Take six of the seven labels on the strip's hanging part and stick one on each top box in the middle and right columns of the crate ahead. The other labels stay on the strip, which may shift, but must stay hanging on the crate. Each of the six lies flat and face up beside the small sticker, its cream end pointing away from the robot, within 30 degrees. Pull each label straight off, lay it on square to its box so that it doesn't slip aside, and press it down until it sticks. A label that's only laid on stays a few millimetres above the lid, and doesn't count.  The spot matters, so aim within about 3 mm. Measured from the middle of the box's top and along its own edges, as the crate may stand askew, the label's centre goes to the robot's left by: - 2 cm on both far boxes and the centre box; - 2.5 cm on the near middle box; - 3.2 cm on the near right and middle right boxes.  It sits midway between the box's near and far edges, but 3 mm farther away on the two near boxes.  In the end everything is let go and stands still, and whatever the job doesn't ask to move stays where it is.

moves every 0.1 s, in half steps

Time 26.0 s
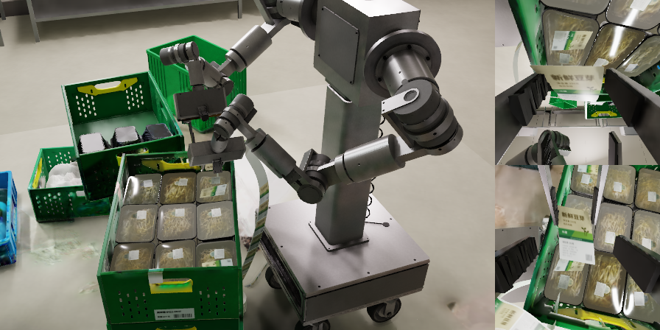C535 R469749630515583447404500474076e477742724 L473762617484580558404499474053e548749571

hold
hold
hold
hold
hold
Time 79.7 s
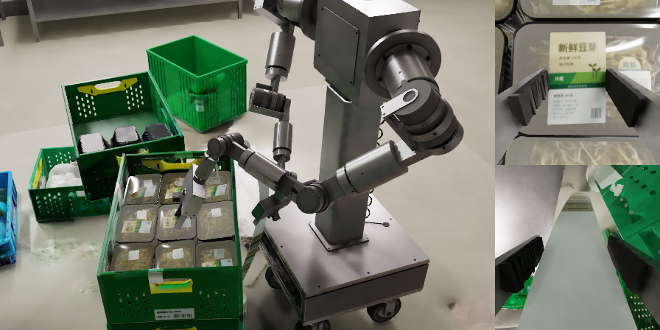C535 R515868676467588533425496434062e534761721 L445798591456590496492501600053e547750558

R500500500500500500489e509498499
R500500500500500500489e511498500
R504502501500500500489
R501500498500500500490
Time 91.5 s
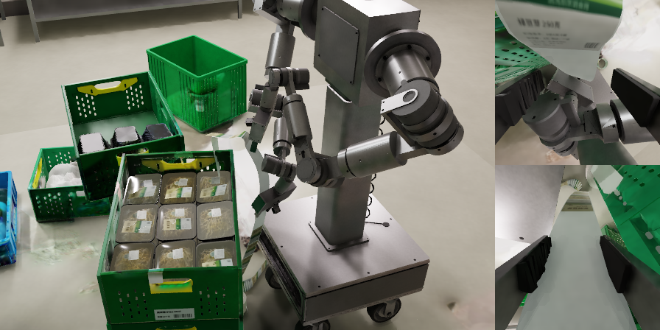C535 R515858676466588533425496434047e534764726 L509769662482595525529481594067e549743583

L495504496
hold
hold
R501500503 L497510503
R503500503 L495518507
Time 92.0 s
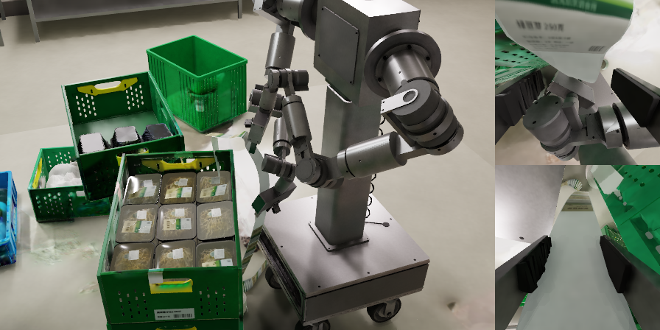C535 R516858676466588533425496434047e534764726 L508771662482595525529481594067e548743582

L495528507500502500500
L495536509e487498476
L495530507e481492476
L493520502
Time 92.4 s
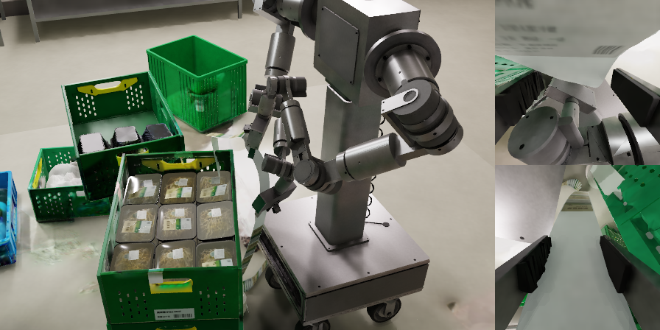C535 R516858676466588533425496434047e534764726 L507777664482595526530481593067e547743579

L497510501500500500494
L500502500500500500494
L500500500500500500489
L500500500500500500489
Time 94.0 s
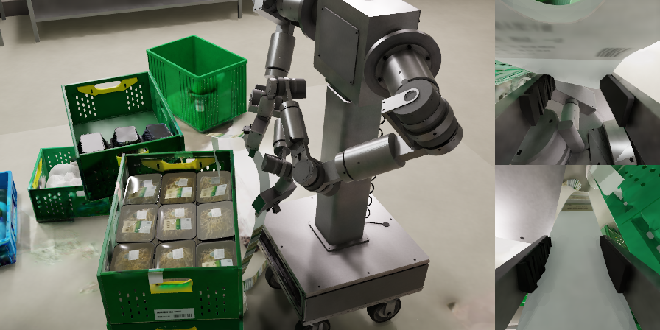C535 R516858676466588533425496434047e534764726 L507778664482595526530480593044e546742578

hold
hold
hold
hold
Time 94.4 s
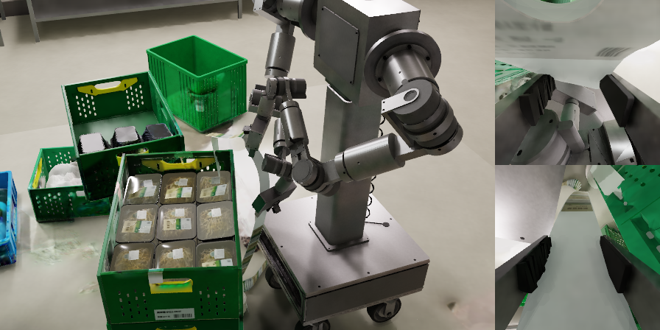C535 R516858676466588533425496434047e534764726 L507778664482595525530481593044e546742578

hold
hold
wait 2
R500498500 L500498500
R500494500 L500494500
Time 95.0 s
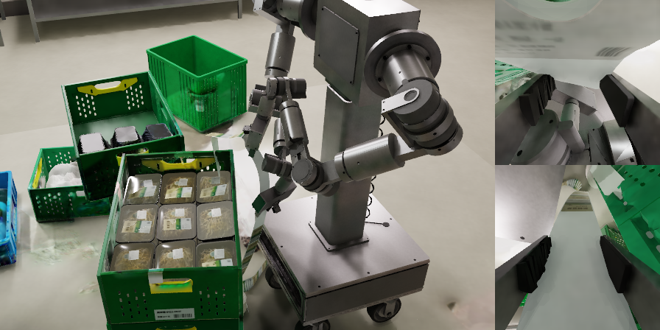C535 R516858676466588533425496434047e534764727 L507778664482595526530481593044e545741577

R500494500 L500494500
R500494500 L498494499e481486487
R500492500 L500492500e478482484
R500492500 L499492497
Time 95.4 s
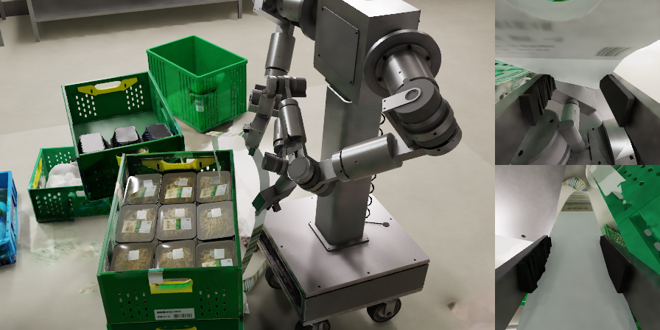C535 R516856676466588533425496434047e534765727 L507776664482595526530480593044e542739576

R500494500 L498494499
R500494500 L500494500
R500494500 L500494500e484486490
R500494500 L500494500e481482487
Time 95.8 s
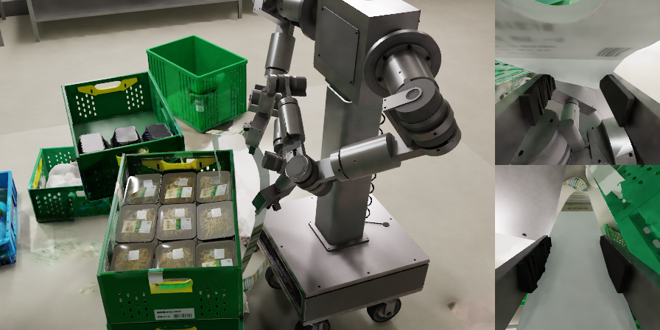C535 R516855676466588533425496434047e533765728 L507775664483595526530480593044e540737575

R500496500 L497496497
hold
hold
hold
hold
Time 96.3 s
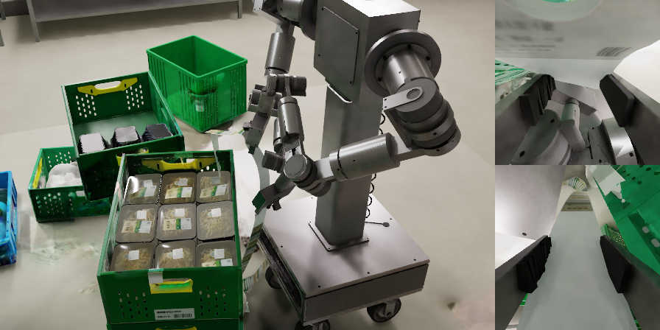C535 R516855676466588533425496434047e533765728 L507775664482595526530480593044e539736575

R500500500498500499519
R500500500498500499519
R500500500500500500505
hold
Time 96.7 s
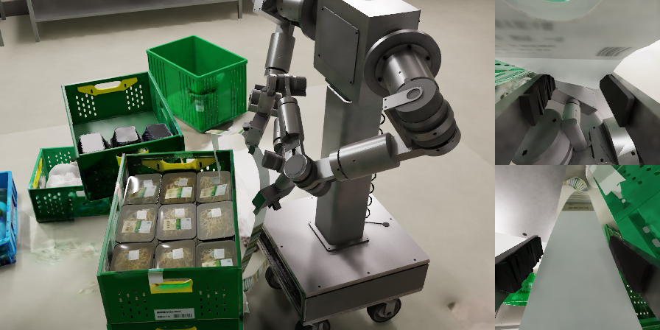C535 R516855677467588533425496434066e533765728 L507775664482595526530481593044e539736575

hold
hold
R505502491497500497500
R510504482494502494500
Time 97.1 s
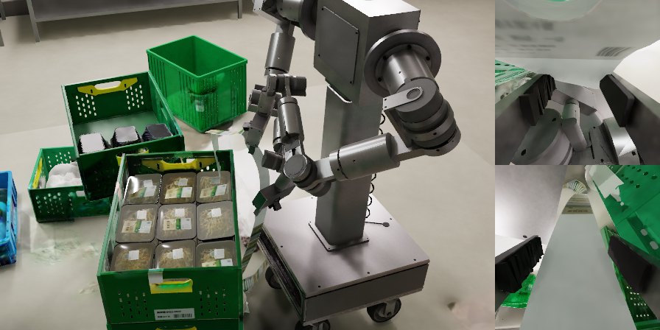C535 R517855675468590531425496434066e533765728 L507775664482595526530481593044e539736574

R514514473490502492500
R518522466488502492500
R516532472492502493500 L501488503e484480492
R511542476493502495500 L503476503499500502500e479472495
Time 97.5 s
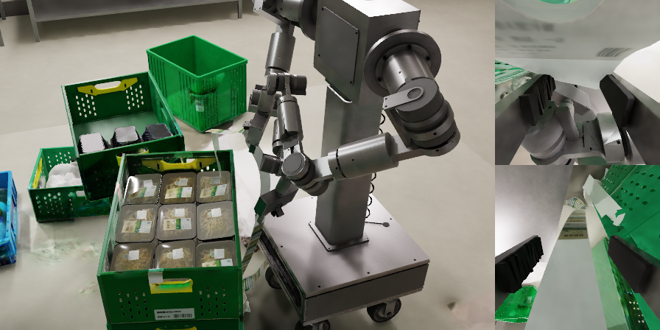C535 R520861669474593525424496436066e534764725 L507773664482595525530481593044e537734574

R507534481 L500460500
R507524487499500497500 L500450500
R505512493 L499458502
L501468503
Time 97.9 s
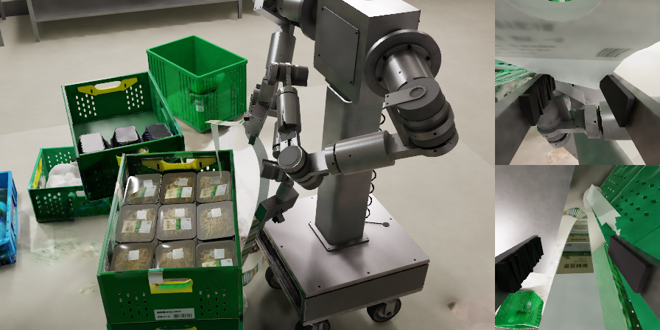C535 R521866666475594524423496436066e535761722 L507765664482595525530481594044e535729575

L502484501e487482495
L499496502e490488492
hold
hold
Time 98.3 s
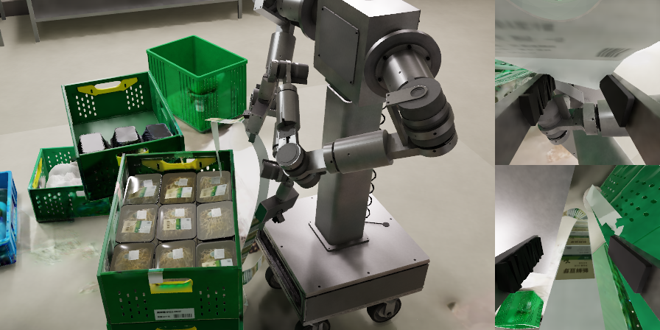C535 R521866666475594524423496436066e535761722 L507763664481595525530481594044e533727575

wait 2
R490502511502500505510
R479506522505500510510
R468512537509502516500
R457514550512502519500
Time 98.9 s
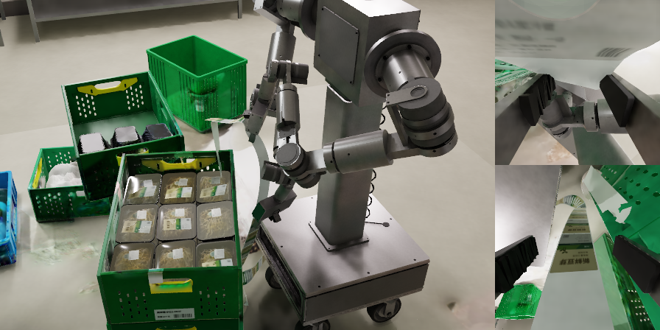C535 R515868673467590529424492436076e535761722 L507763664482595525530481593044e533727575

R466510537507500511494
R479508524501500503494
R488506515499500502489
R498502506500500500489
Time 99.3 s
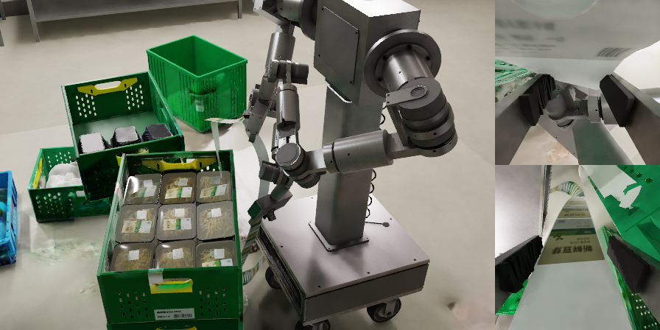C535 R511869677464588530424490436064e534763725 L507763664482595525530481593044e533727575

R500500500500500500489
R500500500500500500489
R500500500500500500489
R500500500500500500490
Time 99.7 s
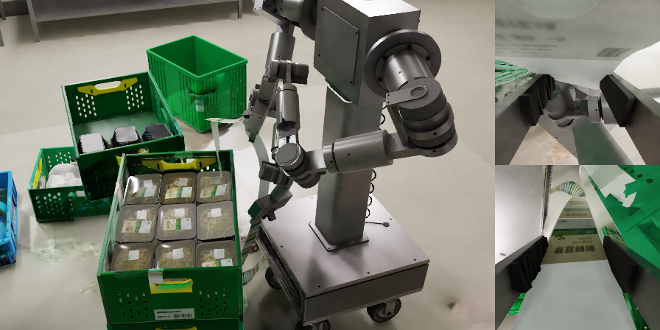C535 R511869677464588530424491436054e534764725 L507763664482595525530481593044e533727575

R500500500500500500494
R500500500500500500494
R500500500500500500494
R500500500500500500504
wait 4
R506502494
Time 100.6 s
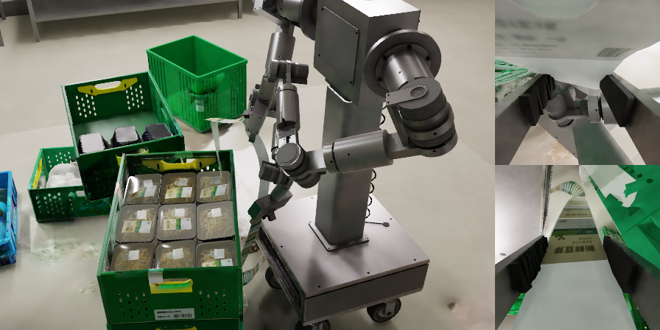C535 R512869677464588530424491436054e534763725 L507763664482595525530481593044e533727575

R512504485497500497500
R516504478493500495500
R517506476493500495500
R518500474495500496500
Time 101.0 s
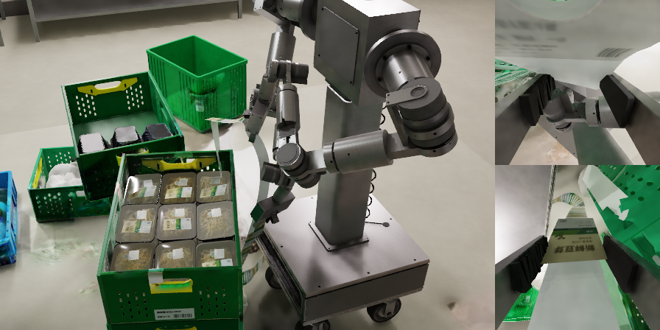C535 R515870672467590526424490436054e535762722 L507763664482595525530481593044e533727575

R516492474497500497500
R523468472500500500500
R527444471503500503500
R532452463499500496500
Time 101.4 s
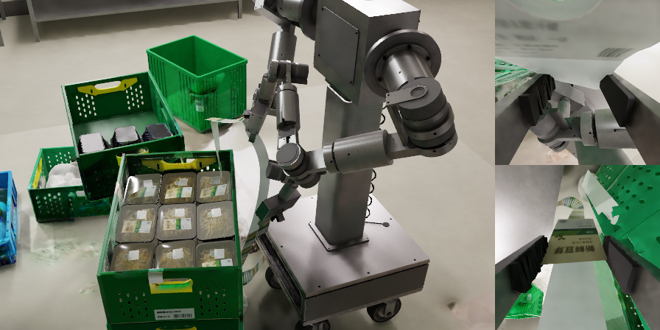C535 R520862666467591527424491436054e537759719 L507763664482595525530481593045e533727575

R537464456493500489500
R527478467493500489500
R516492480494500492500
R507496492
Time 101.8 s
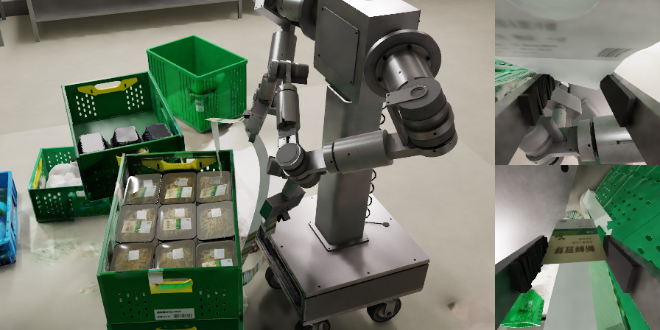C535 R525858660473594523423493436054e537758717 L507763664482595525530481593045e533727575

hold
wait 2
L500502500
L500504500
L501504498
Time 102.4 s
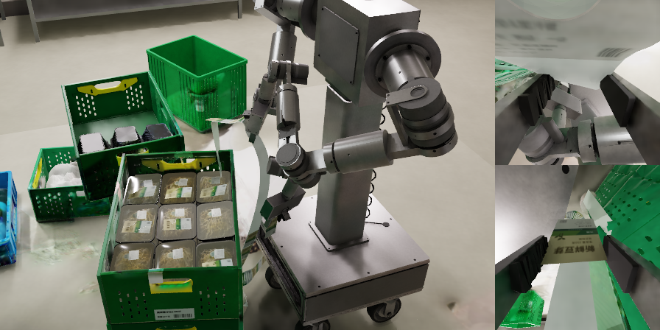C535 R525858660473594522423493436054e538758718 L507763664482595525530481593045e533727575

L501506498
L500506500e489486488
L500504500e486484486
L497504497500498500500
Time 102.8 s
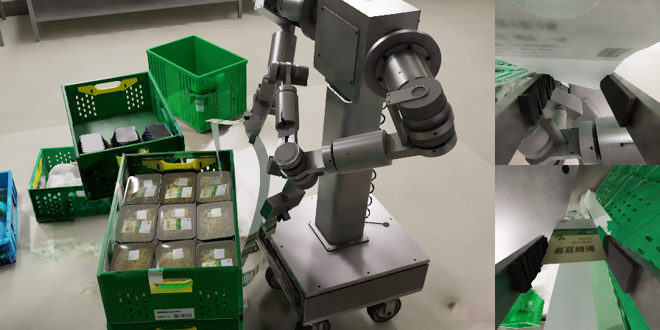C535 R525858660473594522423493436054e538758718 L507764664482595525530481593045e532725573

L500504500
L500504500
L500504500e493490491
L500506500e489486490
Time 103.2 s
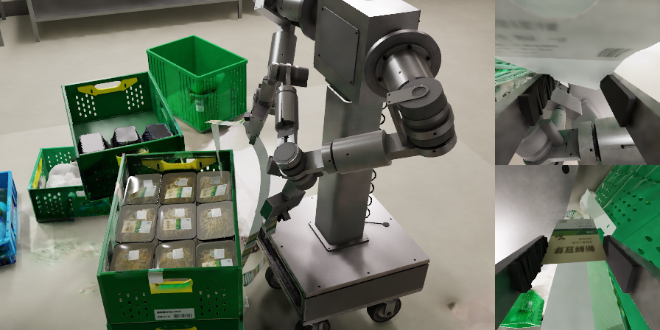C535 R525858660473594522423493436054e538758718 L508765664482595525530481593045e531724572

L496506499
L498504499
L500504500500498500500
L500506500
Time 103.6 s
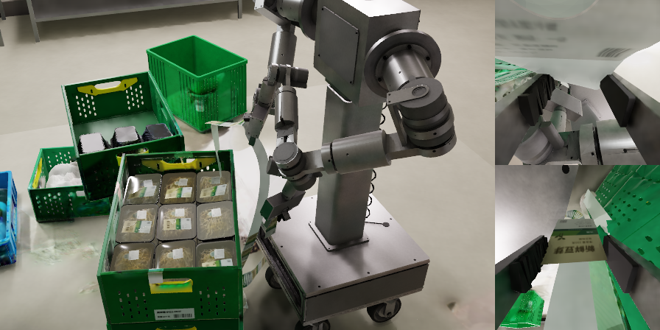C535 R525858660473594522423493436054e538758718 L507766664481595525530481594045e531724571

L500504500
L501504498e491488490
L501504498e489486490
L496504499
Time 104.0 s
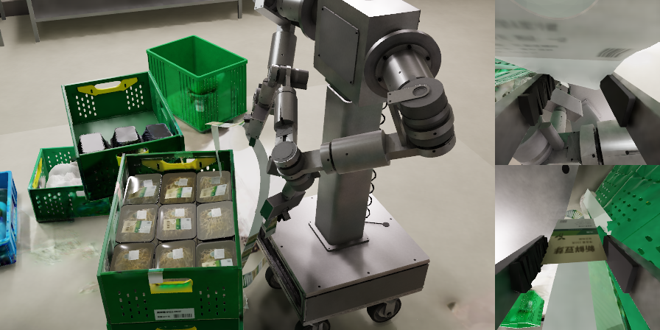C535 R525858660473594522423493436054e538758718 L507767664481595525530481594045e530723570

L498506499
L500506500
L500504500
L500504500
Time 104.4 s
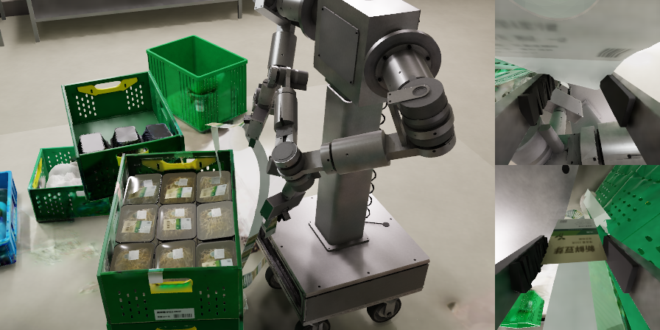C535 R525858660473594522423493436054e538758718 L507768664481595525529481594045e530723570

L500504500500498500500e492490493
L501504498e492488493
L499504497
L498506499
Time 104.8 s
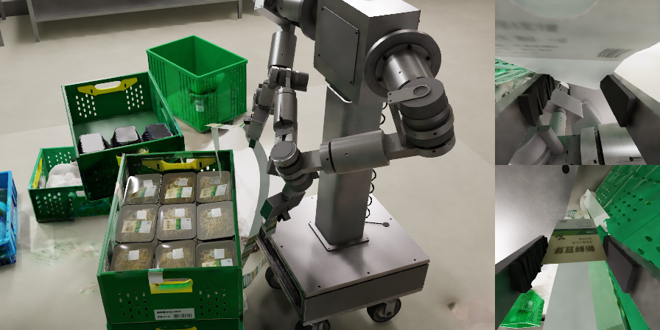C535 R525858660473594522423493436054e538758718 L507768664481595525529481594045e529722569

L498506499
L500506500
L500506500
L501506498e494492494
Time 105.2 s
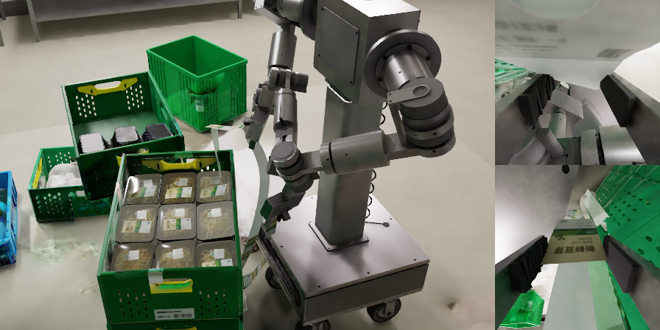C535 R525858660473594522423493436054e538758718 L507770664481595525529481594045e529722569

L501504498e492488493
L498502499
L498504499
L498506499
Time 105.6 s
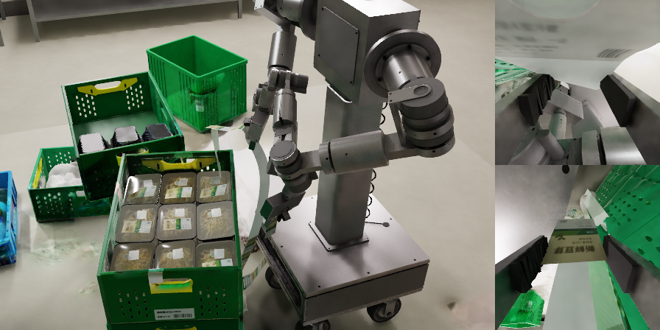C535 R525858660473594522423493436054e538758718 L507770664481595525529481594045e528721568

L500506500
L500504500
L501506498
L501506498
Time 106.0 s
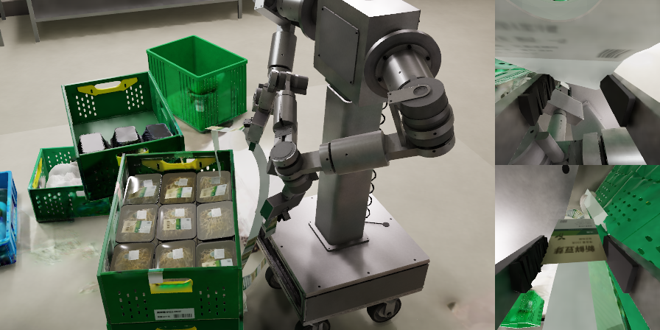C535 R525858660473594522423493436054e538758718 L507771664481595525529481594045e528721568

L500504500e495490496
L500504500e493490495
L498504499
L498506499
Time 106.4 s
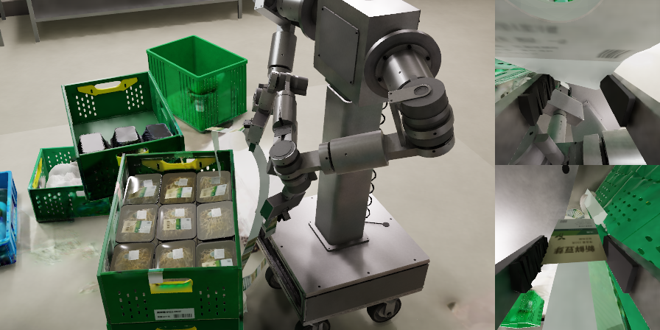C535 R525858660473594522423494436054e538758718 L507772664481595525529481594045e528720568

L498506499
L500504500
L501504498
L501506498
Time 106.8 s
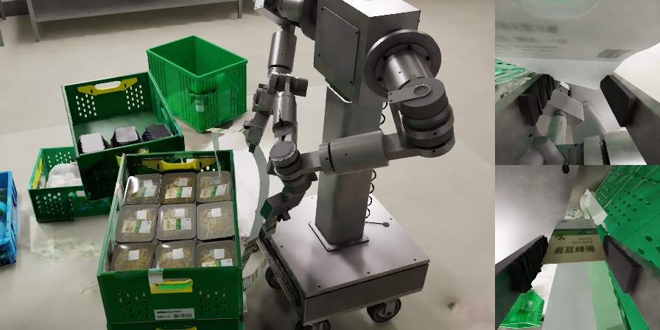C535 R525858660473594522423494436054e538758718 L507773664481595525529481594045e528721567

L500506500
L500504500
L500504500e495492496
L500506500e495490496
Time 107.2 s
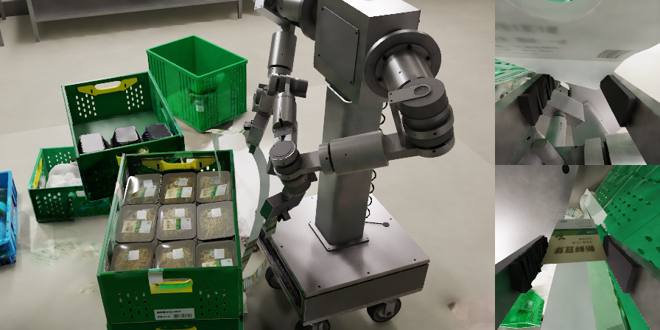C535 R525858660473594522423494436054e538758718 L507774664481595525529481594045e528720567

L498504499
L498504499
L500506500
L500506500
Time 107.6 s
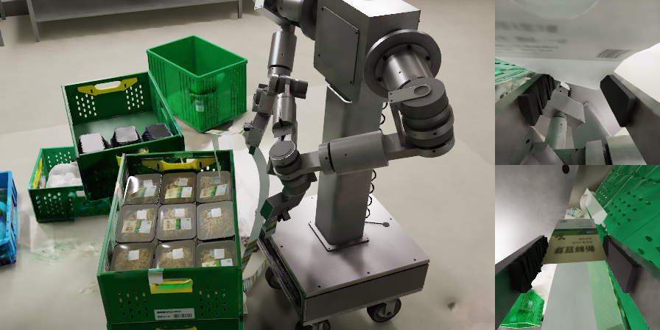C535 R525858660473594522423494436054e538758718 L507775664481595525529481594045e527720567

L501506498
L501506498
hold
L500504500
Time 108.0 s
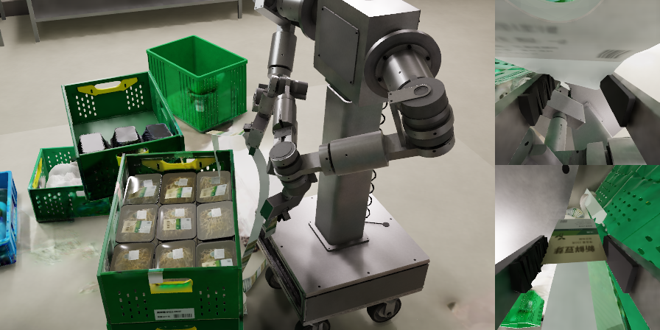C535 R525858660473594522423494436054e538758718 L507776664481595525529481594045e528720567

L500506500
L500506500
L500504500e495492496
L500500500
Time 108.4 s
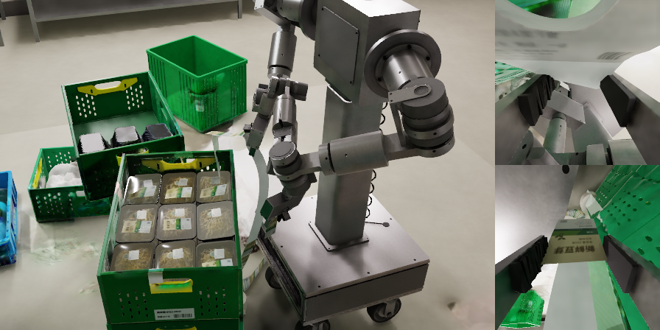C535 R525858660473594522423494436054e538758718 L507777664481595525529481594045e527720567

L500500500
hold
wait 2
L496498499
L494494498
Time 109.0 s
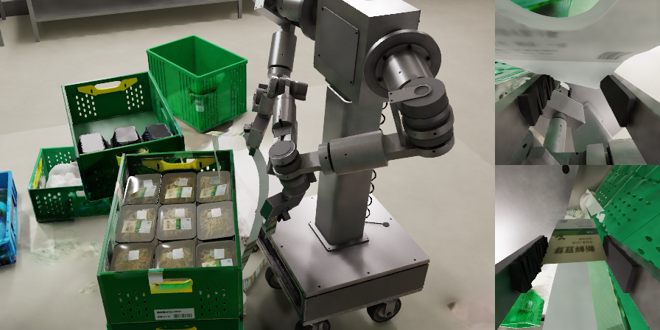C535 R525858660473594522423494436054e538758718 L507776664481595525529481594045e527720567

L498498499500496500514
L503502499
L503502497500502500490
L499502496500508500489
